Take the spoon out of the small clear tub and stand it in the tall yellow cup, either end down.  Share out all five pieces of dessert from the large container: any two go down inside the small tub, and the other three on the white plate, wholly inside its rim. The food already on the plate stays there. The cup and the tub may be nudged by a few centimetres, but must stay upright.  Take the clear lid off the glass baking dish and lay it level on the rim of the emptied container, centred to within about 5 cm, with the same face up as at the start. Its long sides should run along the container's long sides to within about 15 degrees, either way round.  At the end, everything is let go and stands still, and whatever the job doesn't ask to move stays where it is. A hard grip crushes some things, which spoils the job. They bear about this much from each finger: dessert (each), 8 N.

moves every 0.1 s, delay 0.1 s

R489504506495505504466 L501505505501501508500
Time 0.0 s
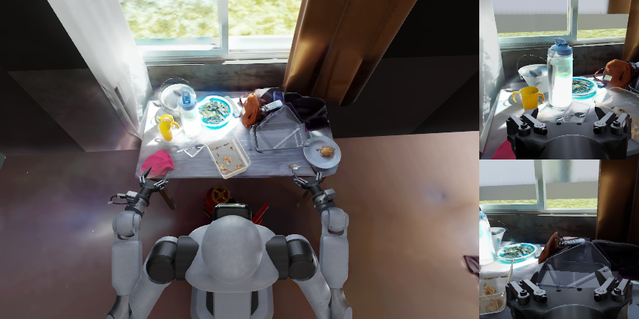C561 R579768389474525593596501527090e594780237 L416770385524530592597498476090e405775230

R478508512490510507466 L503510510502503515500
R465505515489511509474e543484526 L506514512502504518493e470478503
R464508514488510508492e554478538 L505516512502504518493e468476504
R464511513487511508500e541492554 L507517511501505518491
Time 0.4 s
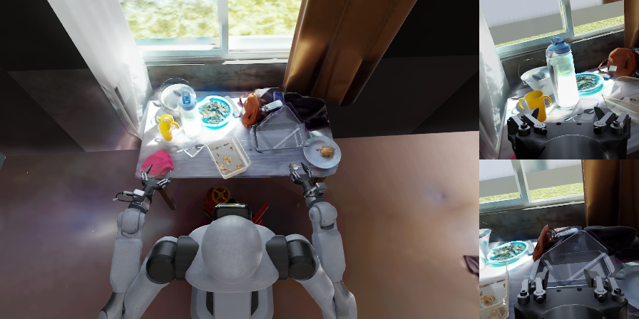C561 R572772395486537592598516508056e601780247 L417774390520531593593523473085e398770232

R462510514487511509500e519511569 L506516512501504518495
R461509515488511509500e499525578 L505515512502504518494
R462507516489511509500 L506514512502504518500
R463506516489510510500 L505515512502504518494
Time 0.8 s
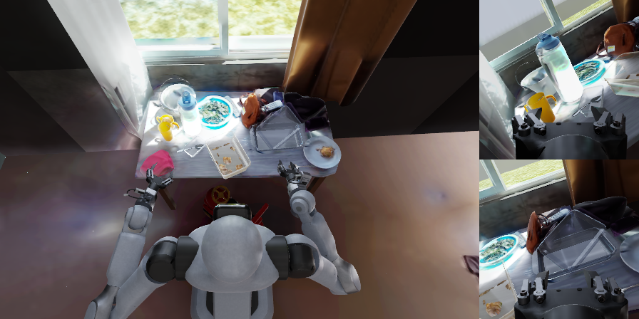C561 R559777401497552585595527486056e606784273 L419780394516533593583547470078e388765236

R465506517489510510500e477514578 L506514513502504518500
R467506517489511509500e481502575 L505515513502504518494e477487521
R469508516488511508500 L506514513502504518495e478487522
R467510516488511509500 L505515512501504519494
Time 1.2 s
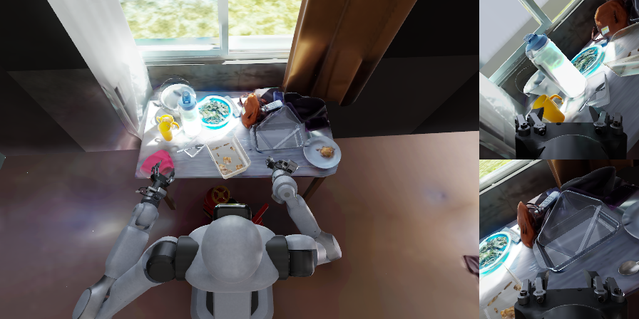C561 R543780407499567574585540465056e605776308 L420786400511532594563571468071e380760245

R480512517487514505500e554379590 L505515512501504519500
R479514516487515506500e517399577 L505515513502504518494
R479512517487515506500e493426562 L505515513502503518495
R478510517488513506500 L504515512502503518493
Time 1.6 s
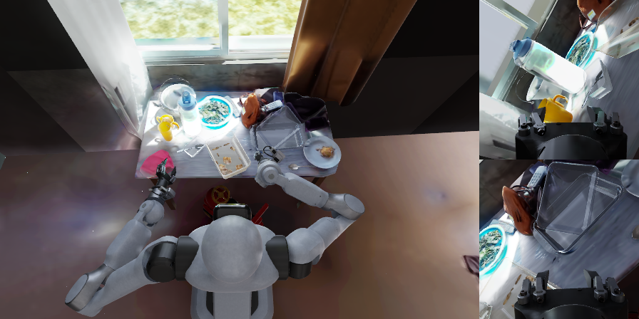C561 R533786412504580560571540442056e612748335 L422792405507531595540586469064e374757255

R474511515489512507500 L505514512502504518500
R474513513488512508500e473478532 L504515513502504519494
R474513513488513508500e472483528 L504514513502504519500
R475511515489514507500 L503513512502503518494e502511515
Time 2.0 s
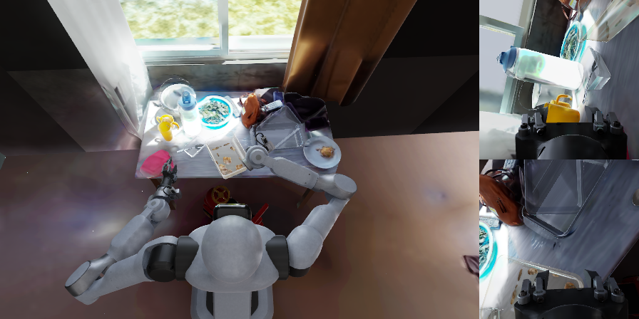C561 R523790416503588547557537426056e604739347 L423796409504529596517594471058e372757262

R472513512488513508500 L502513511501503518500e505513512
R472514512487513509500 L502512510502503517494
R473513513488513509500 L501510509502503518500
R473513512488513509500 L502516513501502513494
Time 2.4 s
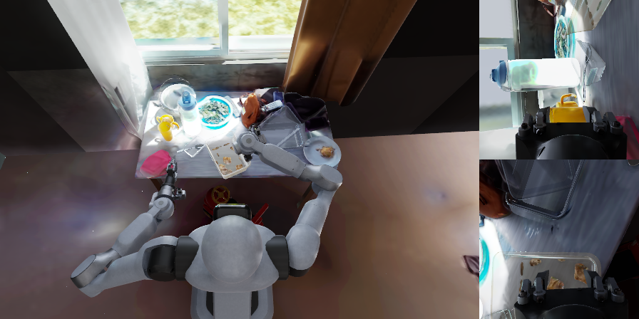C561 R511796421499595531539529412056e591740355 L424801413501526597490596474052e374762268

R472514511487514509500 L503520519500501507500e517528508
R475514510488513508500 L501522521500500502493e523534505
R479511509490511507500 L499520519500500500495
R483509507492509506500 L497515516
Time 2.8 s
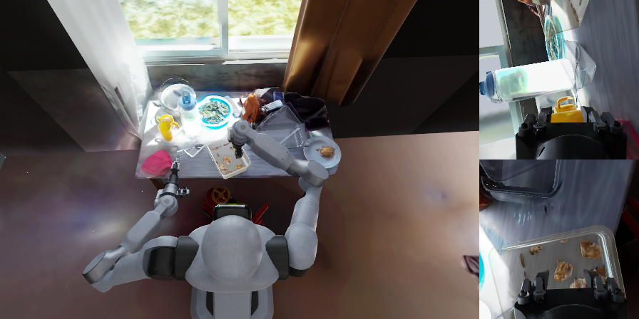C561 R500801425490598515519517403056e580742360 L424809421501526597484595475045e379771271

R490505505496505503500 L499509509e513515501
R492505504496504502500 L500508508500500500495e514516499
R491505503496504503500 L499508508500499499495
R490504503496504503500 L498509508
